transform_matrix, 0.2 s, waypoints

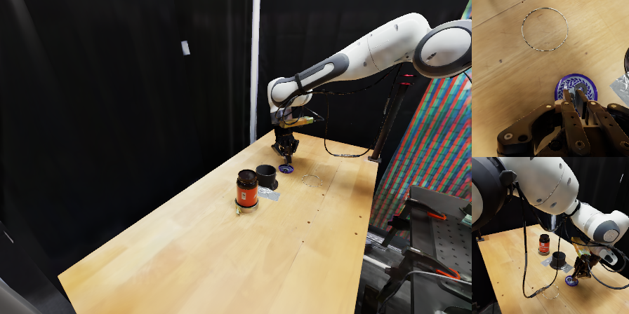R 650 -44 39, -38 19 -91, 47 89 -1, 10. Camera 359 656 478, 56 -66 -50, -77 -64 -1
matrix: -0.800 0.465 -0.378 0.650 0.424 0.885 0.191 -0.044 0.424 -0.007 -0.906 0.039; gripper: 0.010

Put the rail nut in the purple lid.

matrix: -0.800 0.466 -0.377 0.650 0.423 0.885 0.196 -0.044 0.425 -0.003 -0.905 0.034; gripper: 0.000
